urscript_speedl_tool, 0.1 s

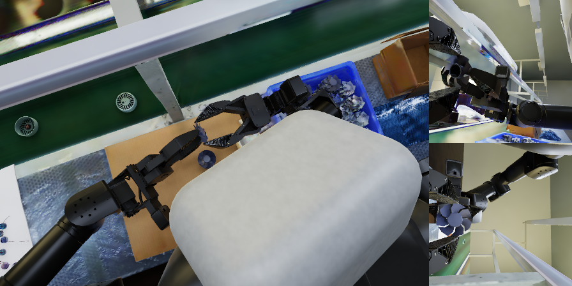R -28 591 117, -90 -22 -39, -39 -4 92, 50. L -36 592 113, 78 -27 57, 25 96 12, 49. Camera 847, 0 99 15, 100 0 0

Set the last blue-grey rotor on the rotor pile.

speedl(in_tool([0.000, 0.000, 0.000, 0.00, 0.00, 0.00]), a=5) # right
rq_move(129) # right
speedl(in_tool([0.000, 0.000, 0.000, 0.00, 0.00, 0.00]), a=5) # left
rq_move(124) # left
